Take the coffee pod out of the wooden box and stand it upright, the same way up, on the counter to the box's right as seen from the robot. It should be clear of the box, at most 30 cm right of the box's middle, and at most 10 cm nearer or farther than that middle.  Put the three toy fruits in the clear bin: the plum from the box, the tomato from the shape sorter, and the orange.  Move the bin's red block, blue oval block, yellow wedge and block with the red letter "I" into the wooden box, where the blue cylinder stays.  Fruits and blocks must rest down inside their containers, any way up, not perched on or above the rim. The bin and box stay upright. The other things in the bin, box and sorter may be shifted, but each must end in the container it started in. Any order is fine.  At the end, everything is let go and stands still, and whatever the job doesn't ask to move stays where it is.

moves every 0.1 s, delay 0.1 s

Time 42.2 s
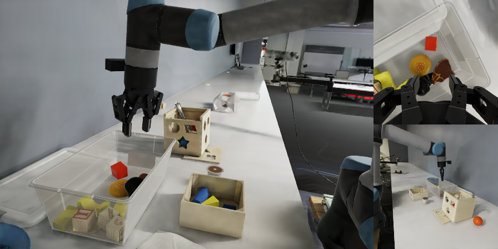C517 R472552398492599509567499574049

R480512511501504502500
R489506506
R494502504
R497500502
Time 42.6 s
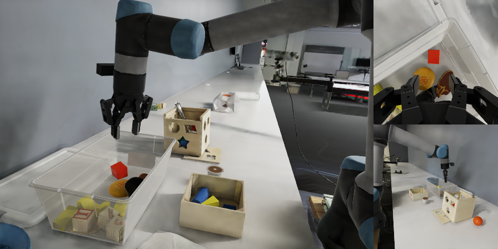C517 R465556402491599510571499571049

R498499502
R498499501
hold
hold
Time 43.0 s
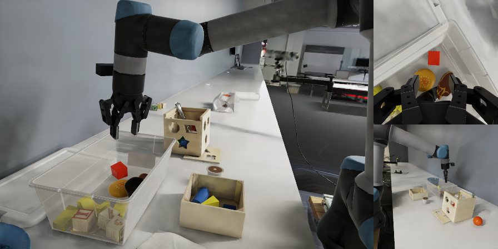C517 R465556402491599510571500571049

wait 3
R499511501
R498521503
R495541506
R492557509
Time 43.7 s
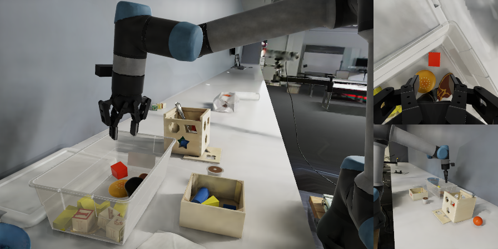C517 R464557403490599510571500570049

R491566511
R490570511
R492561509
R493552507
